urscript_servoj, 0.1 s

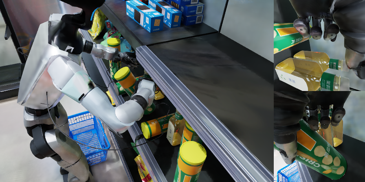R joints -77 -59 58 2 -21 -21 22, 253 20 147, -32 30 -90, -53 -84 -9, 61, tips -12 -56 143, -11 -142 140, 8 -81 91, 21 -85 88, 33 -90 77. L joints -29 37 -15 12 -49 -9 3, 311 192 176, 25 -96 -13, 84 28 -46, 65, tips -45 74 111, -37 164 107, -15 99 72, 1 101 74, 16 98 65. Camera 59 -638 710, 21 75 -63, 96 -27 0
servoj([-1.3399, -1.0235, 1.0105, 0.0350, -0.3645, -0.3702, 0.3908]) # right
rq_move(17) # right
set_thumb([-0.012, -0.056, 0.143]) # right
set_index([-0.011, -0.142, 0.140]) # right
set_middle([0.008, -0.081, 0.091]) # right
set_ring([0.021, -0.085, 0.088]) # right
set_little([0.033, -0.090, 0.077]) # right
servoj([-0.4990, 0.6538, -0.2674, 0.2135, -0.8511, -0.1573, 0.0498]) # left
rq_move(0) # left
set_thumb([-0.045, 0.074, 0.111]) # left
set_index([-0.037, 0.164, 0.107]) # left
set_middle([-0.015, 0.099, 0.072]) # left
set_ring([0.001, 0.101, 0.074]) # left
set_little([0.016, 0.098, 0.065]) # left

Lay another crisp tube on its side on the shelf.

servoj([-1.4737, -0.9995, 1.0744, 0.0520, -0.6516, -0.5371, 0.3743]) # right
rq_move(96) # right
set_thumb([-0.012, -0.055, 0.142]) # right
set_index([-0.011, -0.143, 0.140]) # right
